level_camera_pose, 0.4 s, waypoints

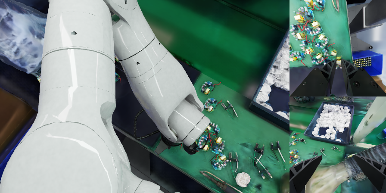R 556 576 12, 18 83 52, 94 1 -33, 89. L 84 740 144, -1 100 2, -68 1 -73, 19. Camera 805, 0 93 37, 100 0 0
R639644253518583552594501467089 L521685286499600502432501427019

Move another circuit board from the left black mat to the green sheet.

L540691271500600501444501417000
